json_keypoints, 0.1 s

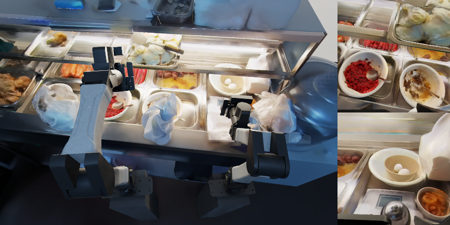R 378 -290 42, 94 -16 -30, -17 -99 1, 73. L 336 224 286, 74 -1 -67, 1 -100 3, 74. Camera -164 47 842, 55 -1 -83, -4 -100 -2
{"right": {"points": [265.0, -270.2, 78.3, 385.5, -244.0, 41.5, 369.8, -335.6, 42.3]}, "left": {"points": [247.3, 225.4, 366.1, 336.9, 177.2, 287.0, 335.9, 271.2, 284.5]}}

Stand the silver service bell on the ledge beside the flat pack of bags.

{"right": {"points": [257.1, -271.0, 62.7, 376.1, -246.2, 20.5, 358.9, -337.5, 20.5]}, "left": {"points": [247.3, 225.4, 366.1, 336.9, 177.2, 286.9, 335.9, 271.2, 284.4]}}
